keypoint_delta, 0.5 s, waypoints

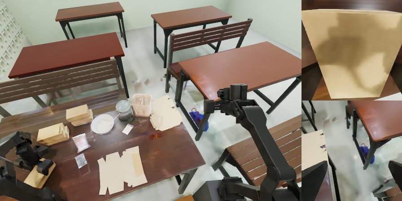R 321 579 487, -4 65 76, 100 1 4, 86. L -612 812 236, 1 96 -30, 97 -8 -22, 86. Camera 854, -2 75 67, 100 3 0

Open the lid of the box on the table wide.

R500500500 L509487457480527582480494583
